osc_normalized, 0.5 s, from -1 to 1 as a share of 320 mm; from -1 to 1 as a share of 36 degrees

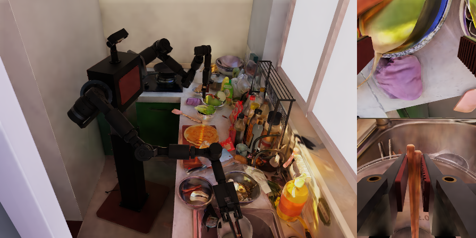R 794 -566 72, 50 -75 -43, -85 -51 -11, 13. L 371 468 106, 0 1 -100, 1 -100 -1, 86. Camera 781 -1239 1084, -28 77 -56, 94 35 0

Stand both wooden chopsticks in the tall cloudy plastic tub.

[-0.008, -0.002, -0.003, -0.005, 0.008, -0.006, 0.40, 0.000, 0.000, 0.000, 0.000, 0.000, 0.000, -1.00]
